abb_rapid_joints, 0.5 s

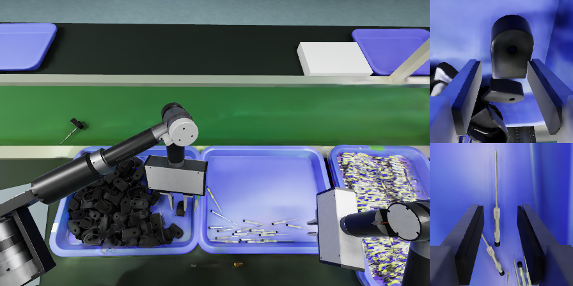R joints 99 -79 -85 -120 13 127 102, 296 -365 46, 4 1 -100, -98 18 -4, 21. L joints -126 -111 150 -61 -46 111 -61, 361 3 33, -47 6 -88, -12 -99 0, 29. Camera 253 -92 630, 47 -2 -88, -1 -100 2
T_ROB_R: MoveAbsJ [99.1,-79.2,-84.8,-119.6,13.1,126.7,101.9], vmax, fine, tool0;
T_ROB_R: g_MoveTo 20.5;
T_ROB_L: MoveAbsJ [-125.9,-110.5,149.7,-61.1,-45.7,111.4,-61.0], vmax, fine, tool0;
T_ROB_L: g_MoveTo 29.0;

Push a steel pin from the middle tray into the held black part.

T_ROB_R: g_MoveTo 20.6;
T_ROB_L: MoveAbsJ [-128.8,-112.6,148.6,-55.8,-45.9,110.4,-58.7], vmax, fine, tool0;
T_ROB_L: g_MoveTo 40.0;
